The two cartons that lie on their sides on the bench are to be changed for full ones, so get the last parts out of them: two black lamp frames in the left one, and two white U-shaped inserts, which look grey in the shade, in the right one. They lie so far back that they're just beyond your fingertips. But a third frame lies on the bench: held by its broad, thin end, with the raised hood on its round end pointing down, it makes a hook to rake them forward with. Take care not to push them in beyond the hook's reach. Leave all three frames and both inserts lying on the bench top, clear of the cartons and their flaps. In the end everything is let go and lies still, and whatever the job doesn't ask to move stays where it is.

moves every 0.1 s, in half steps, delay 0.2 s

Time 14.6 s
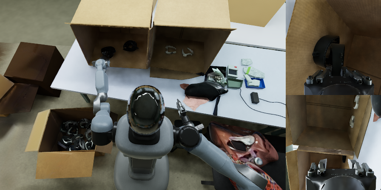C563 R567765372473504596511599499054e626709238 L420789505500549587480414548022e432764351

L484498421
L490464463498500500490
L498432502496500498490
L507434566494498497490
L513460609489496495490
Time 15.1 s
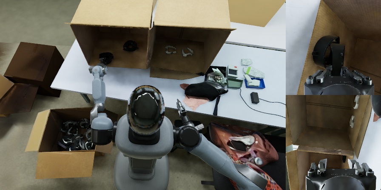C563 R567765372473504596511599499054e626709238 L419784492500552586479416551022e429767344

L519492625483496494490
L519504625481494492490
L511508589485496493490
L507512552490498497490
L498522518492498499490
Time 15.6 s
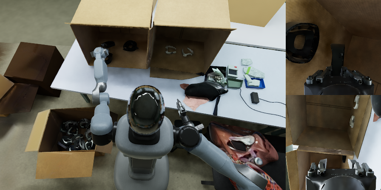C563 R567765372473504596511599499054e626709238 L423775521500559581473422557022e434746368

L502514502
L500508498
L500506498
L500504498
hold
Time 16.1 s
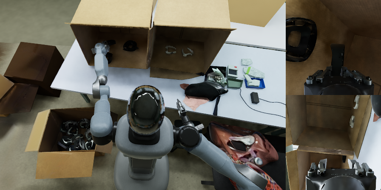C563 R567765372473504596511599499054e626709238 L423777523500562579472424559022e436737374

hold
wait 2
L498512498
L498522496496500498490
L493544491492500497490
L491554489489500495490
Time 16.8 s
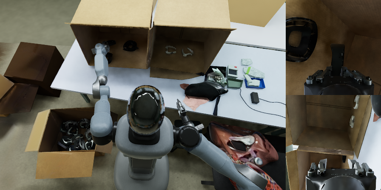C563 R567765372473504596511599499054e626709238 L423780523500563578472425560022e436736375

L489550489491498495490
L491536491494498497490
L492516481496502498490
L487502469498504500490
L476496438500508500490
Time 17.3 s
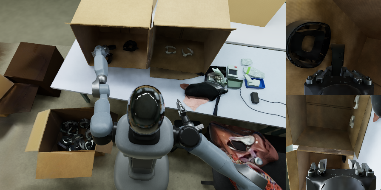C563 R567765372473504596511599499054e626709238 L422790519503568573471430566022e434738373

L473498410498514498490
L463498393498514500490
L465494389498516500490
L469492389498518500490
L465492391498516502490
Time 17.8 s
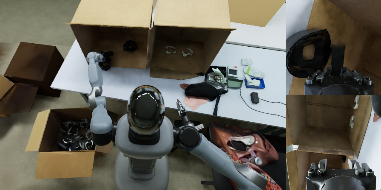C563 R567765372473504596511599499054e626709238 L416791496513570570478433571022e425755357

L467492393498516500490
L467494391498516500490
L465494395498514500490
L470496401498514500490
L475494430500510502490e449500437
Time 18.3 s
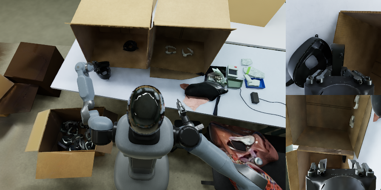C563 R567765372473504596511599499054e626709238 L409790468525572565489436576022e413765338

L481496454500504502490e451492451
L492484479
L500472498502500500490
L501434512508500501490
L501408514512500501490e460468500
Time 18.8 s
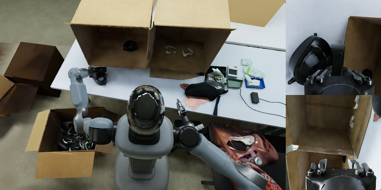C563 R567765372473504596511599499054e626709238 L406787457528572563493436576022e405765328

L522422538514498501490e467470511
L540460554511498505490
L576492575508500501490
L584500592510496501490
L592510595510496501490
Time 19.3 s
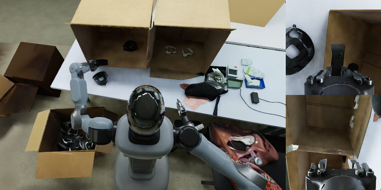C563 R567765372473504596511599499054e626709238 L414773468526566571494428569022e405761334

L590510595510496499490
L586508598510496499490
L586510598508496501490
L588512596508496501490
L588512596508496499490
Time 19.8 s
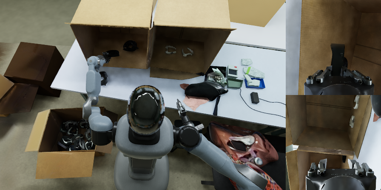C563 R567765372473504596511599499054e626709238 L438775494522559578492421561022e421760350

L586516596508496499490
L584516596508496501490
L577520589506496501490
L573520583504496502490
L546518558502496502490
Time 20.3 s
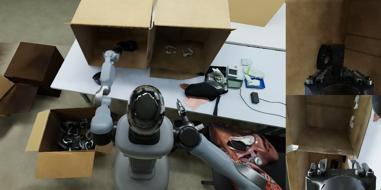C563 R567765372473504596511599499054e626709238 L461776519520550584491415553021e438751365

L527516533
L504514516
L502506504
hold
hold
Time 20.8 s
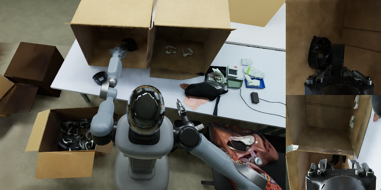C563 R567765372473504596511599499054e626709238 L468778528518550585491415552021e447741374

hold
L502516502
L502532504
L504554504
L505564506
L504560504
L502552502
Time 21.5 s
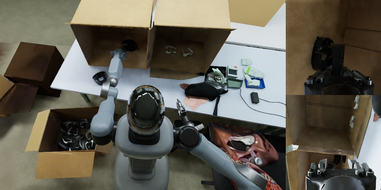C563 R567765372473504596511599499054e626709238 L469786529518549585491414551021e449740374

L494532484
L490528463
L482524438
L476524418
L475524410e431590416
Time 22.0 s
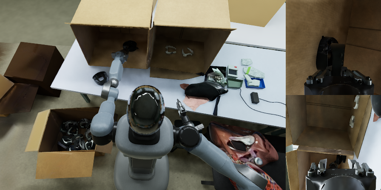C563 R567765372473504596511599499054e626709238 L469789525518548586491414550022e447745370

L477524408e432572420
L479524408
L483524407
L481524409
L477524410
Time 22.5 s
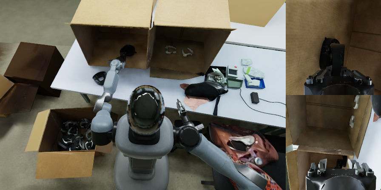C563 R567765372473504596511599499054e626709238 L463789504518547586491414549021e433764352

L483504433
L489484455
L499458492496502500490
L502432524496504498490
L512438575492512499490
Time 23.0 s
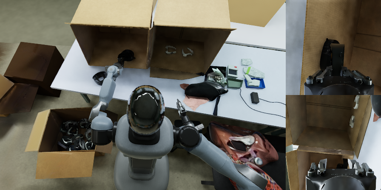C563 R567765372473504596511599499054e626709238 L461787491519551584491416553021e428766345

L517468611488516499490
L516496617484516498490
L515504611482516498490
L502506580484508500490
L497508547488502499490
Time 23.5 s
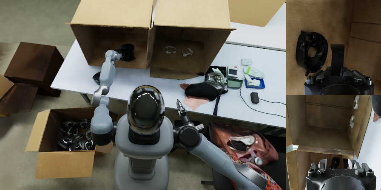C563 R567765372473504596511599499054e626709238 L467777516532558575499421561021e434749366

L494518517494500501490
L494512503
L498506500
hold
hold
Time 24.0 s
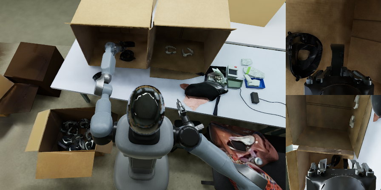C563 R567765372473504596511599499054e626709238 L467778522533561572500424565021e440734377

hold
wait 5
R500500500500500500495 L513502509500490500490
R500500500500500500495 L528502517500480500490
L542526516500482498490
L532550517500482500490
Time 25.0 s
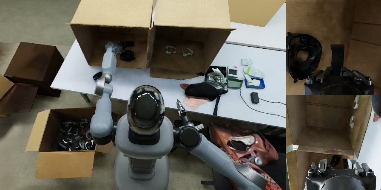C563 R567765372473504596511599499051e626709238 L469778524527561574495424564021e442733377

L507564505496488500490
L502558496
L484530483
L487512469496502500490
L478496442496504500490
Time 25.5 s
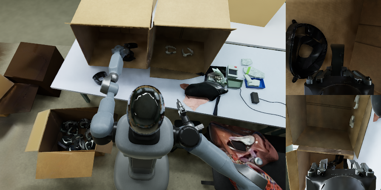C563 R567765372473504596511599499050e626709238 L473789524521562576490424565021e447735376

L467496415496504498490
L468496401496506498490e410584425
L469494395494508499490e414564428
L469484397496510500490
L471484396496508498490
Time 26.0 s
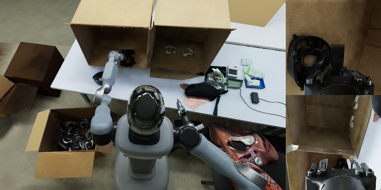C563 R567765372473504596511599499050e626709238 L465790503525567570493429570021e432753362

L467488395496508500490
L467490395496508500490
L467490395494508499490
L467490395494508499490e456526426
L466490401496506500490e458520426
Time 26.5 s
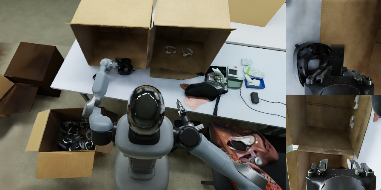C563 R567765372473504596511599499050e626709238 L457789475531571564498433575021e415762343

L470494403496506500490
L477494430
L485494455498504500490
L496484478500502500490
L494472497
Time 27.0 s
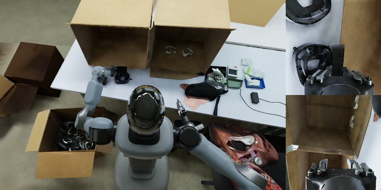C563 R567765372473504596511599499050e626709238 L451787455534573560501436577021e406765330

L501444506508500499490e479480506
L503422510512500499490e473476511
L532442495516500500490
L564468479516502500490
R487502511498500502500 L600502458516504500490
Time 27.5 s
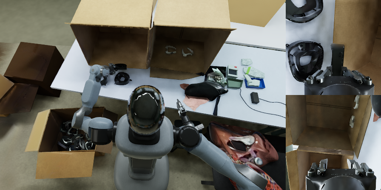C563 R567765372473504596511599499050e626710239 L452774456533567566500430571021e404764328

R474504523494500503500 L616508452522504500490
R446502548488502505500 L629520443520506498490
R423504570485502508500 L625518445520506498490
R402496584483500510500 L623516447522506498490
R399498593481500508500 L623520447520504498490
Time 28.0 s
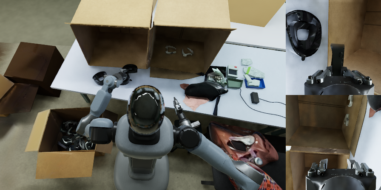C563 R557769381475513596508599489050e626723247 L480777446535554577502418557021e411772318

R395490595483500510500 L614520450518504498490e558534454
R395492597483500510500e409676598 L600518456516504498490e556530456
R397496599483500510500e387662612 L567516469510502497490
R404502600483502510500 L544512479504502498490
R424518606487502507500 L513508493
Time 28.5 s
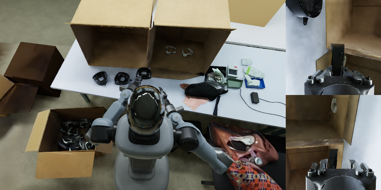C563 R531771405474531591501595468050e612759270 L507780435538540583502409542021e423780308

R441532612488500505500e402564606 L506504495
R466542598492500503500e417544573 L498504500
R480536582
R490532559
R488524541
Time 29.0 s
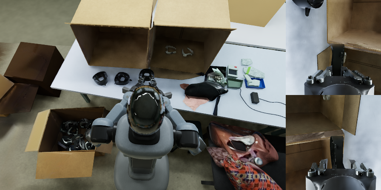C563 R517777429472537589497592461050e591778294 L509781434538539584502409542021e425781307

R492514521
R497508506
hold
hold
hold
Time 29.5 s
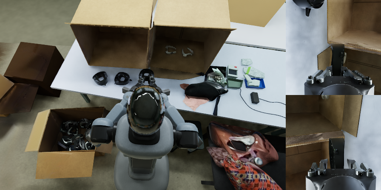C563 R516780434473537589497592460050e588779299 L509781434538539584502409542021e425781307

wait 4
R494502501500500500460
R490506499500500500460
R496504500500502500462
R500500500500502498479
R502500500500500498479
R502500500500500500479
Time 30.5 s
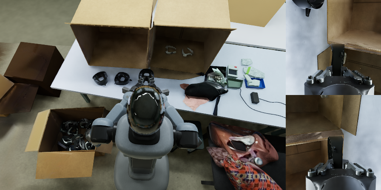C563 R515781434473538589497592460021e587779299 L509781434538539584502409542021e425781307

hold
hold
L500498500500500500515
L500498500500500500515
L500498500502500500512
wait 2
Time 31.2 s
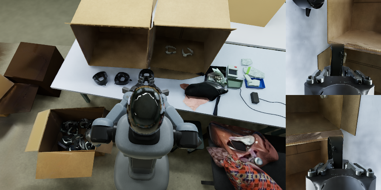C563 R515781434473538589497592460021e587779299 L509781435538539584502409541034e424781306

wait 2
L495496488
L490490477
R513498509 L475474448
R528498515498502500490 L462462425
R565500532498508500490 L437462432
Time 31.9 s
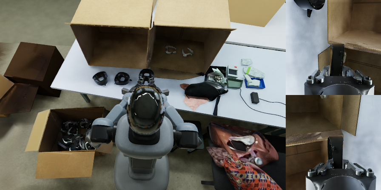C563 R515781434473538588497592460021e588779299 L506779429538539584503409542034e420779302

R591504543496510500490 L417466450
R614504555494514499490 L391478477e435458430
R618502558494514501490 L380486490e439452430
R619502562496514500490 L369492497
R621506562494514499490e505494526 L369494497
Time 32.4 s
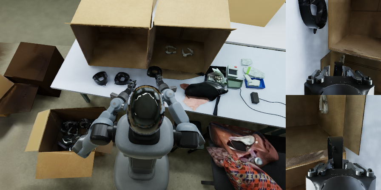C563 R538781445480541589492590457021e592776303 L483773418539539583502409542034e405770285

R614506573494514501490e496494541 L369494497
R609506584494514503490 L367498499
R591510601494512501490 L377500500e483462451
R578510615494512501490 L387502499e492472461
R553512627496510500490 L420502500
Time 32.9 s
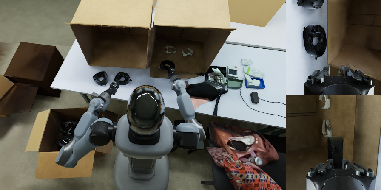C563 R565782466490545589488588454021e592772316 L452771417539538584503409541034e393757271

R537514633496508500490e453462615 L446502501
R518520635494506501490e446450622 L476500500
R512520638494506503490 L490502501
R509518630496506500490
R510522618494506501490
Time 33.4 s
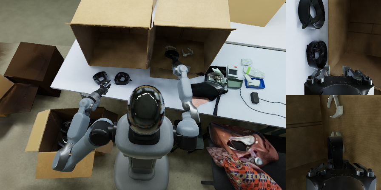C563 R573782500495546589484587454021e584761343 L440771417538539584502409541034e392753266

R506522580494504501490 Le510510501
R507520550494502499490 Le512512501
R504520520
R500510504
R500506498
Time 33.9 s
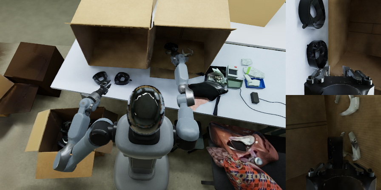C563 R575784519497548588483586452021e575744363 L440771417538539584502409541034e393754265

R498504500
R496502500
hold
hold
hold
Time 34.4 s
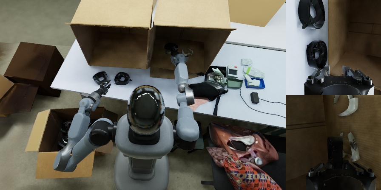C563 R575785519497548587483586452021e574743364 L440771417538539584502409541034e393754266

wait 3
R504512500
R508524501
R514544501
R516556502498502502490
R516552500
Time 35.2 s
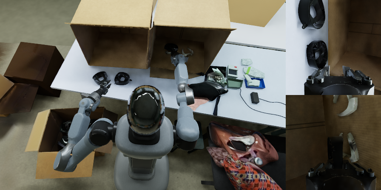C563 R576789520497548588483586453021e574742365 L440771417538539584502409541034e394754266

R514544497
R504524483
R493520469e522554464
R478516446
R471514427
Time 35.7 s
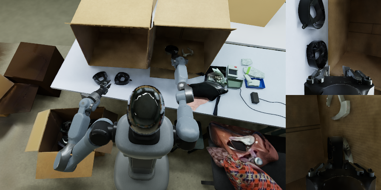C563 R577795519498547588481586453021e574743363 L440771417538539584502409541034e394754266

R462506421
R462506419
R464506421
R466506423
R479480448
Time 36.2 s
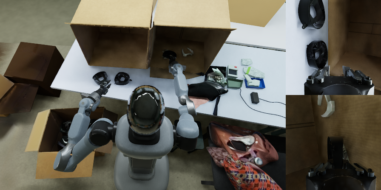C563 R569796500498548588482586452021e581760347 L440771417538539584502409541034e394754266

R489456473
R506436519492498503490e520464538
R517434553484496506490e514432577
R535444591479498506490
R541476608471498509490
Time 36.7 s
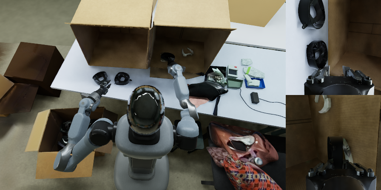C563 R567785498494554584481582446021e582757348 L440771417538539584502409541034e394754266

R532496583475498507490
R531504549481502506490
R520518516488502503490
R510516499
R504514496
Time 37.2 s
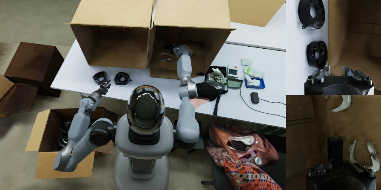C563 R572780516489566574478571433021e576730370 L440771417538539584502409541034e394754266

R502504500
hold
hold
hold
hold
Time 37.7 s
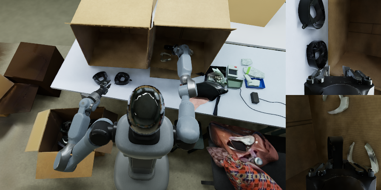C563 R573782516489567573478570432021e575729371 L440771417538539584502409541034e394754266

R482502502504498500490
R466504505508496497490
R448522505510492497490
R442536508512490497490
R466548501506494497490
R492552497
R508530481
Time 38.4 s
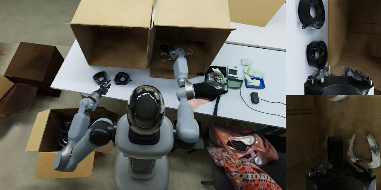C563 R562787517486561578483576437021e574736368 L440771417538539584502409541034e394754266

R504512463
R500496438500500500490
R497492414498500502490
R496490398498500502490e566580413
R495490390498498500490e564566413
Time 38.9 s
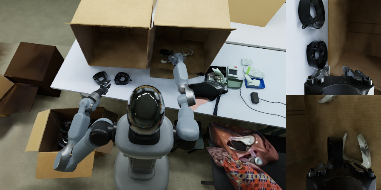C563 R563792505487563576482574436021e579748358 L440771417538539584502409541034e394754266

R493492388498496498490
R491492386496498502490
R495492386
R497494386496500500490
R497494386496498500490e524536415
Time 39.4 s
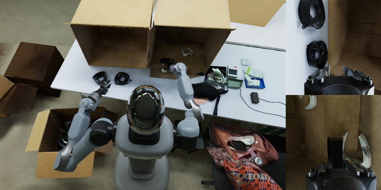C563 R563791476486566574481572433021e593763336 L440771417538539584502409541034e394754266

R497494386496498502490e519532414
R499496386496500502490
R499494386496500500490
R497496386496498500490
R496496384496498500490
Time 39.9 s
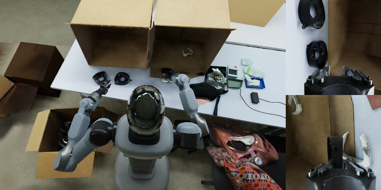C563 R563791447486569571481568430021e600770314 L440771417538539584502409541034e394754266

R499494386496500500490e513508406
R497494386496500502490e507506405
R497492394496500502490
R500494398
R501494426498500500490
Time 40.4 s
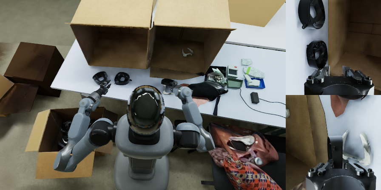C563 R562791418484572568480565426021e605770292 L440771417538539584502409541034e394754266

R499496448
R502482480
R502470498504500498490e494504501
R506446518510500497490e496506517
R502430524514500497490
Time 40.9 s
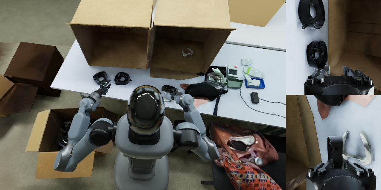C563 R562788407485572567480564426021e607769282 L440771417538539584502409541034e394754266

R524450556514504497490
R540480582510506497490
R552502601506508497490
R555506609506508497490
R557510611506510497490
